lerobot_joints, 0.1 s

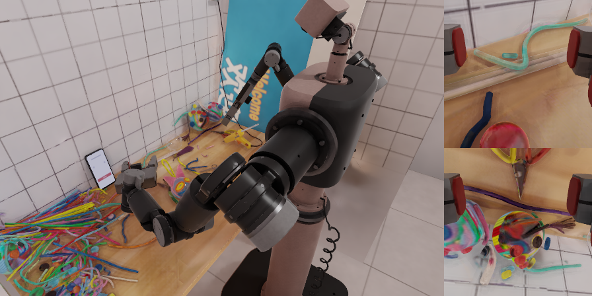R joints -53 97 -110 109 3 -117 8, 557 -351 105, 47 12 -87, -25 97 0, 106. L joints -119 -93 112 -51 -79 23 72, 710 115 31, 71 -63 -30, -65 -76 4, 106. Camera -169 702 788, 49 -67 -56, -81 -59 0
{"right_j1.pos": -52.9, "right_j2.pos": 96.8, "right_j3.pos": -109.9, "right_j4.pos": 108.8, "right_j5.pos": 3.4, "right_j6.pos": -117.0, "right_j7.pos": 7.7, "right_grip.pos": 100, "left_j1.pos": -119.3, "left_j2.pos": -93.1, "left_j3.pos": 112.0, "left_j4.pos": -50.5, "left_j5.pos": -78.8, "left_j6.pos": 22.8, "left_j7.pos": 71.5, "left_grip.pos": 100}

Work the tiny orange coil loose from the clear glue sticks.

{"right_j1.pos": -52.9, "right_j2.pos": 96.8, "right_j3.pos": -109.9, "right_j4.pos": 108.8, "right_j5.pos": 3.4, "right_j6.pos": -117.0, "right_j7.pos": 7.7, "right_grip.pos": 100, "left_j1.pos": -118.6, "left_j2.pos": -92.2, "left_j3.pos": 114.1, "left_j4.pos": -52.3, "left_j5.pos": -77.2, "left_j6.pos": 22.1, "left_j7.pos": 67.7, "left_grip.pos": 99}
